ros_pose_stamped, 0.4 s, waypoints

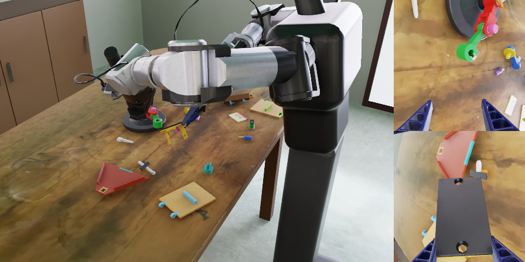R 328 155 136, 30 79 -54, 35 -62 -71, 48. L 437 192 175, 30 -59 -75, 6 -77 63, 48. Camera -241 1130 788, 40 -76 -51, -88 -47 0
right_pose: {position: {x: 0.3283, y: 0.1552, z: 0.1362}, orientation: {x: -0.873, y: -0.093, z: -0.215, w: 0.428}}
right_gripper: {position: 0.0482}
left_pose: {position: {x: 0.4368, y: 0.1923, z: 0.1749}, orientation: {x: 0.933, y: 0.080, z: 0.133, w: 0.326}}
left_gripper: {position: 0.0477}

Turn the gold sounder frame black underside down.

right_pose: {position: {x: 0.3368, y: 0.1334, z: 0.1653}, orientation: {x: -0.878, y: 0.083, z: -0.083, w: 0.465}}
right_gripper: {position: 0.0043}
left_pose: {position: {x: 0.4147, y: 0.1775, z: 0.2086}, orientation: {x: 0.901, y: 0.266, z: 0.028, w: 0.341}}
left_gripper: {position: 0.0525}
